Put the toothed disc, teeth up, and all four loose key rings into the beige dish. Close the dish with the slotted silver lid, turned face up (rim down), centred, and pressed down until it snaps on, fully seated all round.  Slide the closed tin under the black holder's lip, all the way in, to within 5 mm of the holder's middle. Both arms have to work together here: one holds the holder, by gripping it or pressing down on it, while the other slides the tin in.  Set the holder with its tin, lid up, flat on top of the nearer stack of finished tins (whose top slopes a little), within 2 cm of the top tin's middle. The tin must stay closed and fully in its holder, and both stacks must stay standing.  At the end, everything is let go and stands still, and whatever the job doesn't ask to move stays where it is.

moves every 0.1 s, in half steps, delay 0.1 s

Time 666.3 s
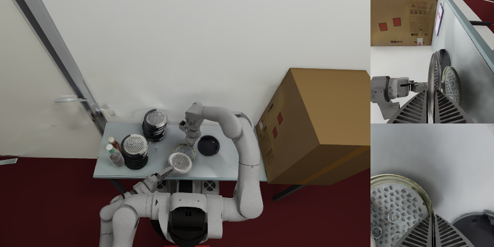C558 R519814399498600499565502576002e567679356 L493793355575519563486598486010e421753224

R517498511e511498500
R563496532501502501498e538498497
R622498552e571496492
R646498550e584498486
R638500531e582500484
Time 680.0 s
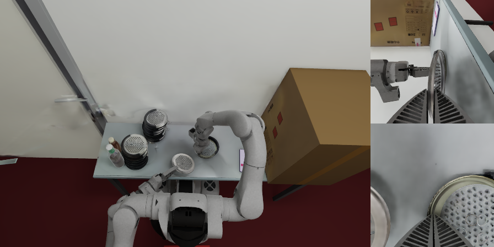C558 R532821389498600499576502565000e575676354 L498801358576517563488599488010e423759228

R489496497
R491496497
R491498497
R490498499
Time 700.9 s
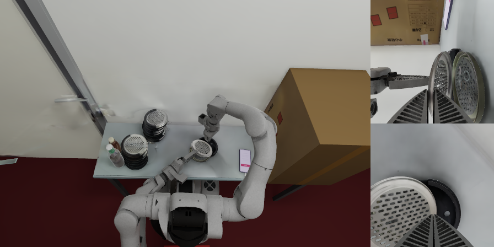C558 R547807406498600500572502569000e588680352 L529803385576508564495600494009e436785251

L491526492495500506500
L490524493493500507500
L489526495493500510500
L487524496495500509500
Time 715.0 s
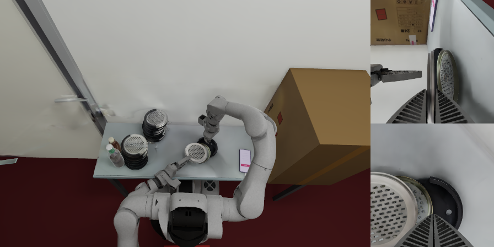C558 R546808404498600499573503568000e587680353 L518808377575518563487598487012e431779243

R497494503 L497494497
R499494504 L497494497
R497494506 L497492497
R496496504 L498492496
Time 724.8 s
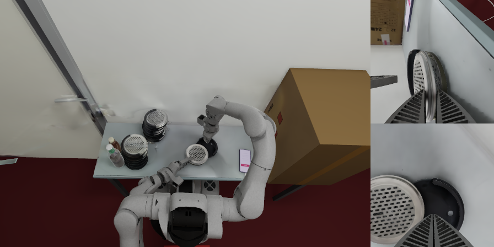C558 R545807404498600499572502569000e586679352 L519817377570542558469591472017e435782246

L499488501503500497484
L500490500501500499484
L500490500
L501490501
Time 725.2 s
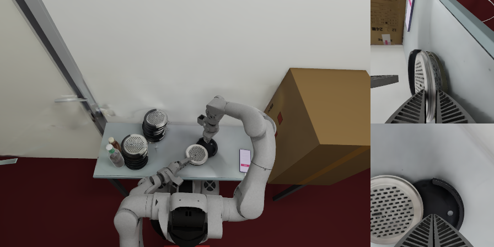C558 R545807404498600499572502569000e586679352 L519816376570541558470591472016e435781246

L501492501
L501492501
L501492501
L501494501
hold
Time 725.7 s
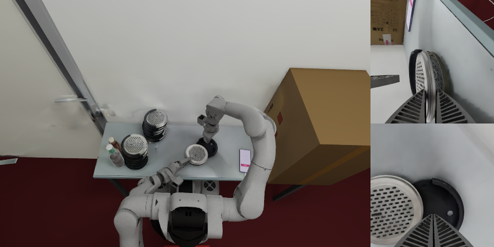C558 R545807404498600499572502569000e586679352 L519815376570541558470591472016e435781246

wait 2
R496506493 L500500500501500499514
R490514488500502500500 L500500500500500500509
R490516488501504499500 L499504499500500500508
R491516489 L500502500
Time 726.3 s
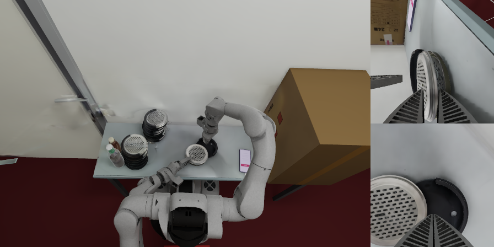C558 R544808402497600499573503568000e586678352 L519815377570540559470591473023e435781246

R491514489500502500500
R493514490500504500500
R495514490
R495512490
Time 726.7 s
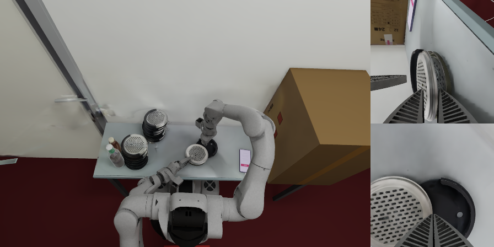C558 R542810400497600500574502567000e585678352 L519815377570540559470592473023e435781246

R494512492500502500500
R496512493
R500508494
R500508494
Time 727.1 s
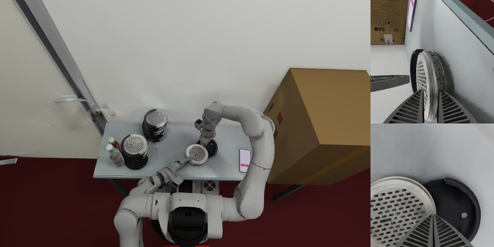C558 R541812399497600500575502566000e585679353 L519815377570540559471592473023e435781246

R498510496
R498512496
R500512497
R500510497
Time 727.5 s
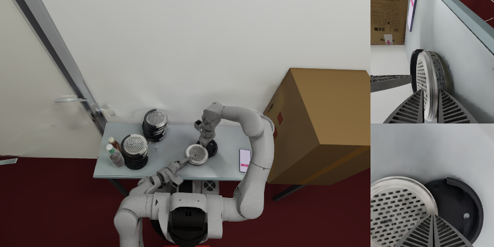C558 R540814399497600500575502566000e585679353 L519815377570540559471592473023e435781246

R500508497 L500500500
R500508497
R500508497
R500508497
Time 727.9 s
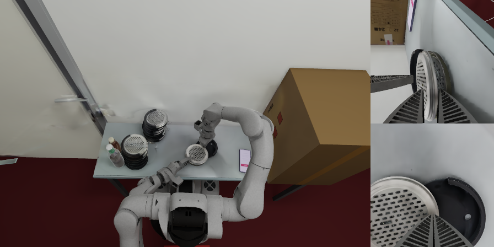C558 R540815398497600500575502566000e585679353 L519815377570540559471592473023e435781246

R501508496 L501500501
R501510496
R500508497
R500506497
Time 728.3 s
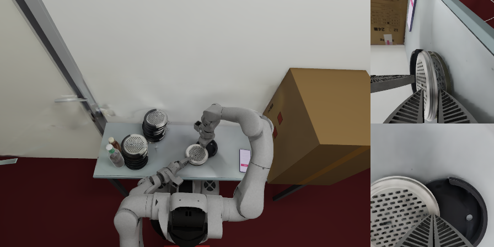C558 R540816398497600500575502566000e585680353 L519815377570540559470592473023e435781246

R501506499
R501508499
R501508499
R501508499
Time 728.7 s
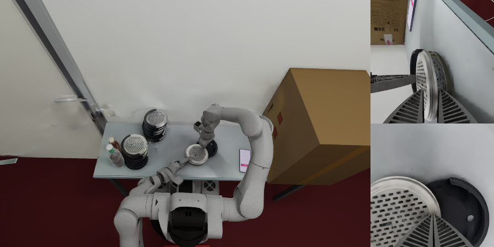C558 R539816398497600500575502566000e585680354 L519815377570540559470592473023e435781246

R501508499
R503506500
R503504500
R501504499
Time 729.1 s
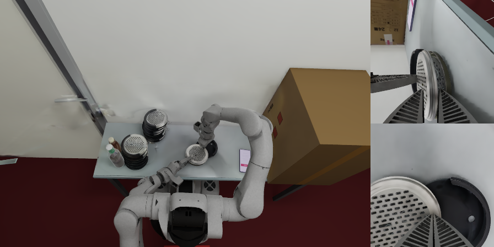C558 R539817398497600500575502566000e585681354 L519815377570540559470592473023e435781246

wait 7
R501502499
L498500496
L493500493
L494500495
L491496495
L489496495
R501502499 L489496495
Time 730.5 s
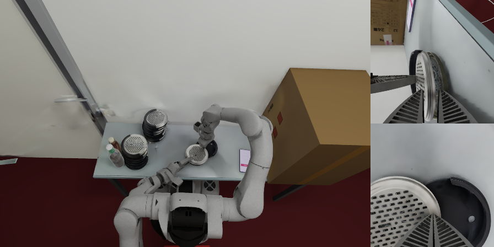C558 R539817398497600500575502566000e585681354 L519816376570540559470591472023e435781245

L493496496
L493496496
L490496496
L490496496
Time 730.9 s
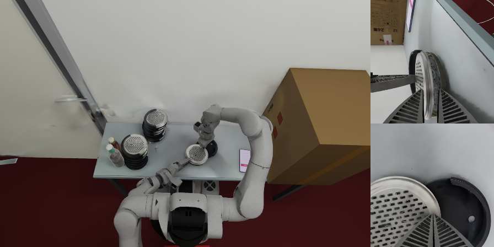C558 R539817398497600500575502566000e585681354 L518816375570541559470591472023e434780244

L491496495
L493496496
L493496496
L493494496
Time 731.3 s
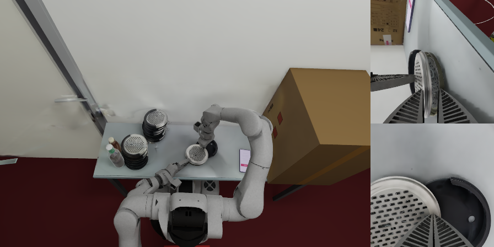C558 R539817398497600500575502566000e585681354 L517816374570541559470591472023e434779243

L493494496
L491496497
L491496497
L493496496
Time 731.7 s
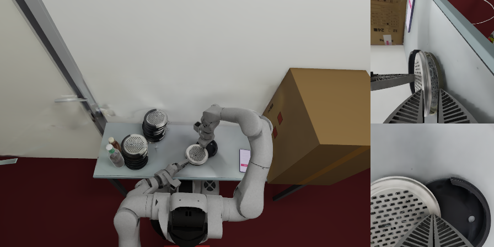C558 R539817398497600500575502566000e585681354 L516816373570541559470591472023e433779242

L493496496
L493494496
L493494496
L494496497
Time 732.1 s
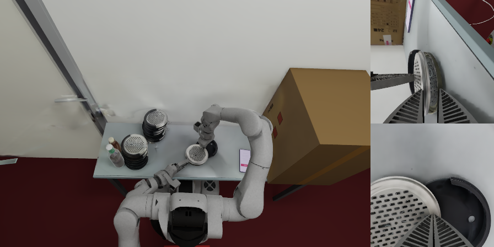C558 R539817398497600500575502566000e585681354 L515816373570541559470591472023e433778242

L496496499
L494496500
L494496500
L497496500
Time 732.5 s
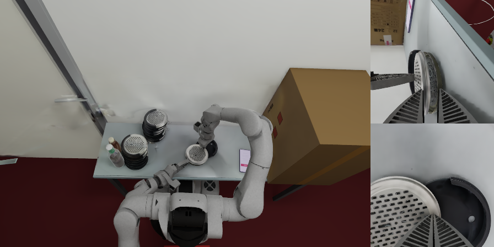C558 R539817398497600500575502566000e585681354 L515816372570540559470591472023e433778241

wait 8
R501500499
R501498499
R501494499
R501490499
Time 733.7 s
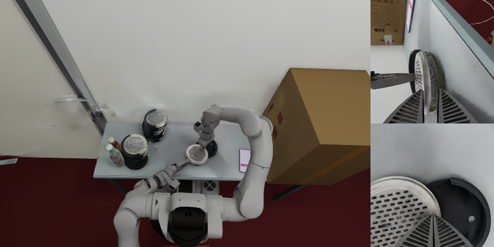C558 R539817398497600500575502566000e585681354 L515815372570540559470592473023e432778241

R496482493
R488478489
R484482488
R481490485
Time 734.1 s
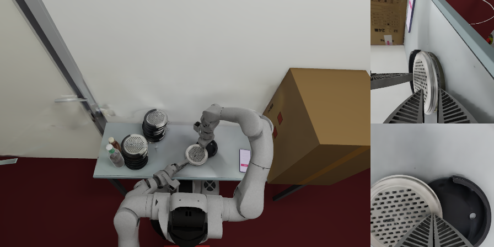C558 R538815396498600499575502566000e584679353 L515815372570540559470592473023e432778241

R481494485
R481494491
R483494492501496501500
R483496492
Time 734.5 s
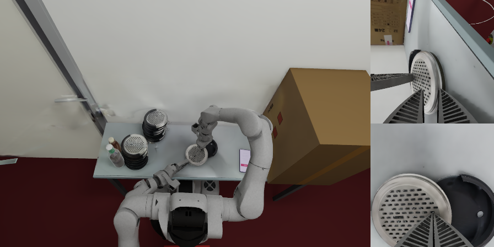C558 R536814393498600499575502566000e583678353 L515815372570540559470592473023e432778241

R486496495
R487496496
R487494496
R487494496
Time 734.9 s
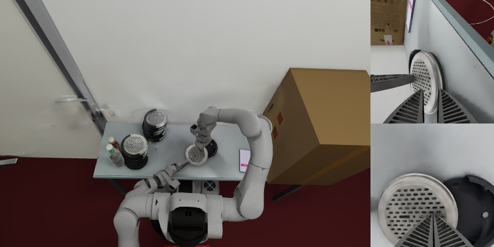C558 R534814391498600499575502567000e582677353 L515815372570540559470592473023e432778241

R487496496
R489496495
R490496496500498500500
R489494497
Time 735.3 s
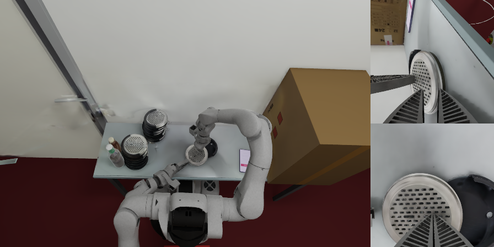C558 R532814390498600499574502567000e582677353 L515815372570540559470592473023e432778241

R490496496
R493496496
R494496497
R491496497
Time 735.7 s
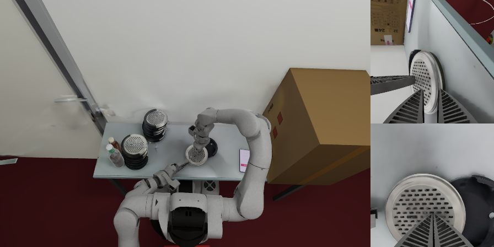C558 R531814389498600499574502567000e581677353 L515815372570540559470592473023e432778241

R491496497
R490494499501496501500
R490494499
R492496500
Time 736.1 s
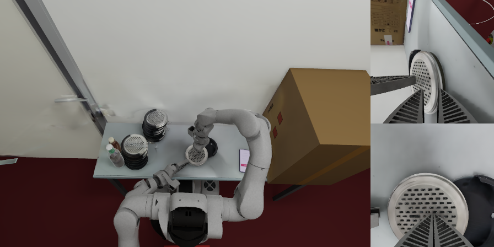C558 R531814389498600499574502567000e580676353 L515815372570540559470592473023e432778241

R492496500
R492496500
R491496497
R491494497
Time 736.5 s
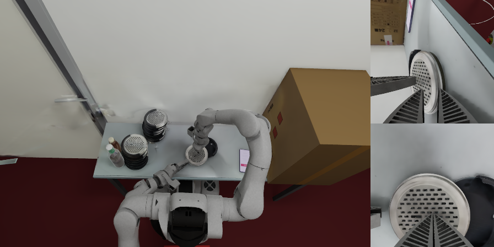C558 R530814388498600499573502568000e580676353 L515815372570540559470592473023e432778241

R493494502
R494496503
R496496502
R496496502
R494496503
R496496502
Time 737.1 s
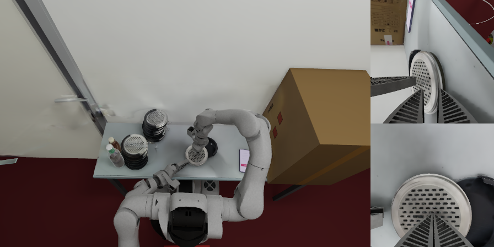C558 R529814388497600499573502568000e580676353 L515815372570540559470592473023e432778241

hold
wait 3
R499504499
R497506497
R496508496
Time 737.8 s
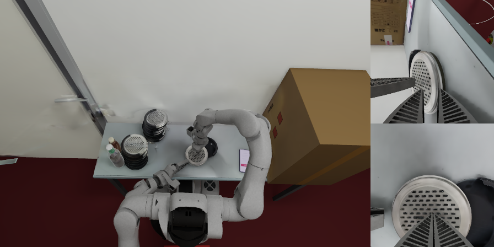C558 R529814388497600500573502568000e580676353 L515815372570540559470592473023e432778241

R496508496
R496508496
R497508497
R497508497
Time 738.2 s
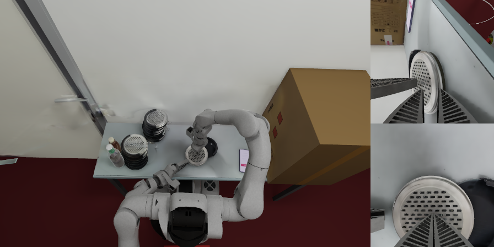C558 R528815388497600500573502568000e579676353 L515815372570540559470592473023e432778241

R498508496
R500508497
R500508497
R501508499
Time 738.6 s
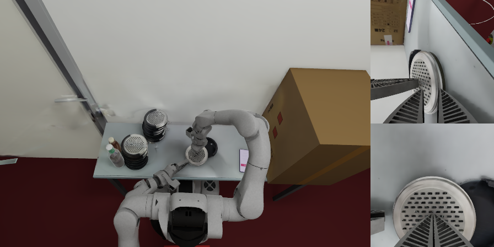C558 R528816388497600500573502568000e579677353 L515815372570540559470592473023e432778241

R501508499
R503506500
R503508500
R503508500
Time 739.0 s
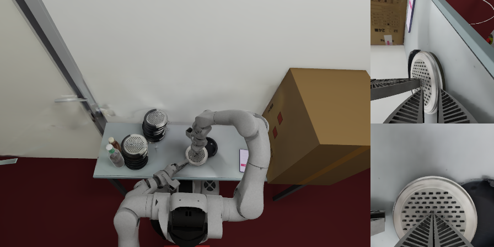C558 R527816387497600500573502568000e579677354 L515815372570540559470592473023e432778241

R503510500
R503510500
R501508499
R503506497
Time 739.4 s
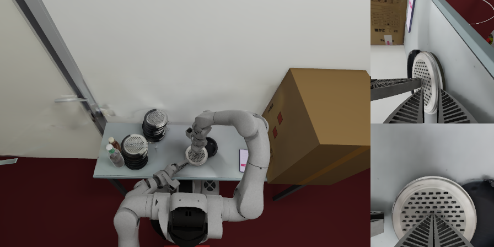C558 R527817388497600500573502568000e579678354 L515815372570540559470592473023e432778241

R504504498
R504504498
R506504500
R504504498
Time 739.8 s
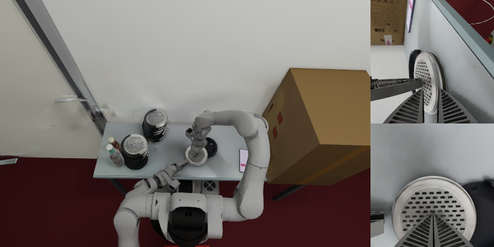C558 R527817387497600500573502568000e579678354 L515815372570540559470592473023e432778241

hold
hold
hold
hold
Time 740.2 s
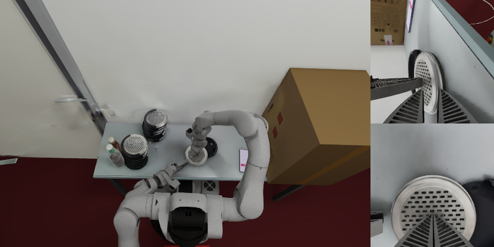C558 R528818387497600500573502568000e579678354 L515815372570540559470592473023e432778241

hold
hold
R500502500
hold
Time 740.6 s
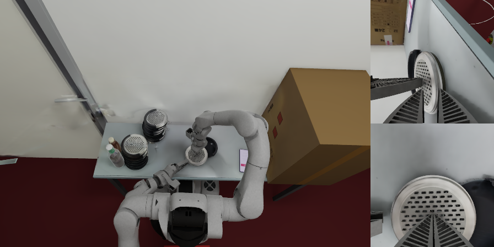C558 R528818387497600500573502568000e579678354 L515815372570540559470592473023e432778241

hold
hold
hold
hold
R500502500
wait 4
R500498500 L500500500500500500477
R500494500 L500500500500500500477
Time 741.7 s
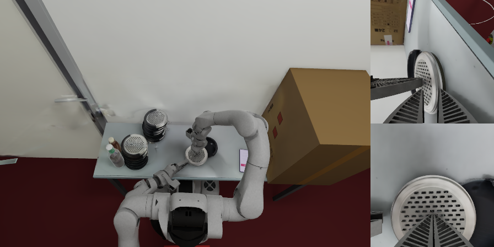C558 R528818387497600500573502568000e579678354 L515815372570540559470592473015e432778241

R503484503500500500530 L500500500500500500494
R506474505500500500530
R506476505500500500521
R509486511 L499504499
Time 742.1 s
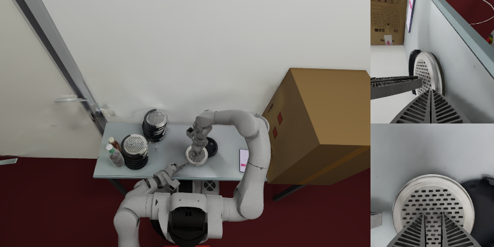C558 R529816388497600499573502568027e580677353 L515815372570540559470592473000e432778241

R516492518 L499508499
R520494519 L496512499
R522498518 L496514499
R522498518 L496514499
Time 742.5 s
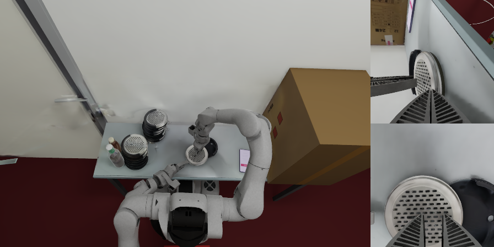C558 R532814391497600500573502569028e581677353 L515815372571540559471592473000e432778241

R523498516 L497514497
R522498515 L496516496
R517498514 L496514496
R519498515 L496514499
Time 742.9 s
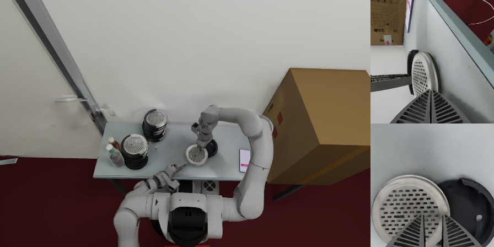C558 R536814395497600500573502569028e584678353 L514817372571539559471592473000e432777241

R520498516 L496514499
R523498516 L496514499
R523498516 L496514499
R523498516 L494514497
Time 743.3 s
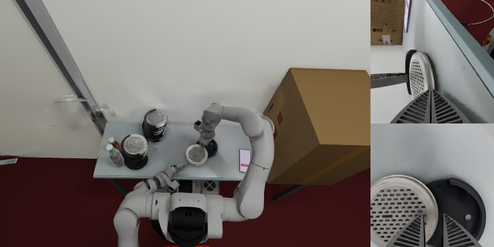C558 R541814399497600500573502569028e585680353 L514819372571540559471592473000e432777241

R522498518 L496514496
R522498518 L497516497
R517498514 L497514497
R519498512 L499510499
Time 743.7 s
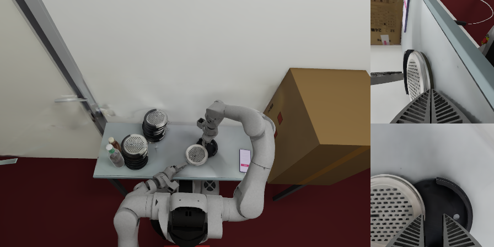C558 R545814403497600500573502569028e587681353 L513821372570540559471592473000e432777241

R520498514 L499506499
R522498515 L499504499
R519498515500502500500 L499504499
R516498512 L499504499
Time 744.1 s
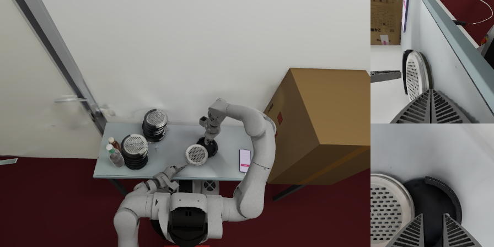C558 R549814406497600500573502569028e588682353 L513821372570540559471592473000e432777241

R514498511 L499504499
R513500510
R512500508
R511498505
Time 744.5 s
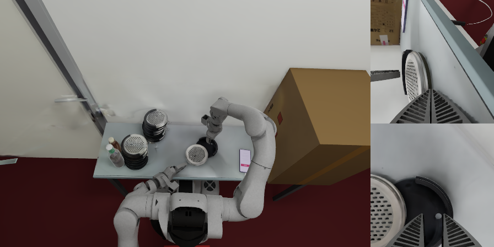C558 R552814409497600500573502568028e589683353 L513821371570540559471592473000e432777241

R511498505
R509498505
R509498505
R507498504
